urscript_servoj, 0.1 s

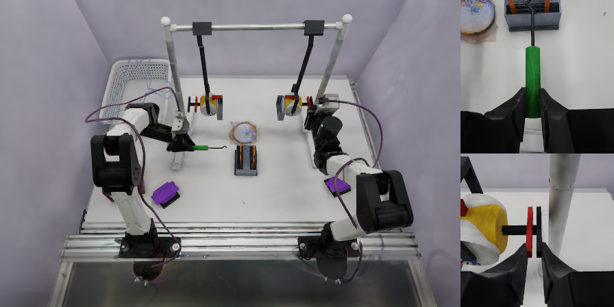R joints 8 84 38 44 8 -1, 444 -265 190, 100 0 -6, 0 -100 2, 17. L joints 0 108 79 -68 64 98, 332 170 119, -5 -90 -43, -100 6 -1, 17. Camera -177 35 956, 50 0 -87, 0 -100 0
servoj([0.1345, 1.4732, 0.6565, 0.7650, 0.1460, -0.0163]) # right
rq_move(205) # right
servoj([0.0051, 1.8908, 1.3834, -1.1845, 1.1214, 1.7174]) # left
rq_move(206) # left

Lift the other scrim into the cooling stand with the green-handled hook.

rq_move(255) # right
servoj([-0.0079, 1.8453, 1.3418, -1.3444, 1.0699, 1.8616]) # left
rq_move(255) # left
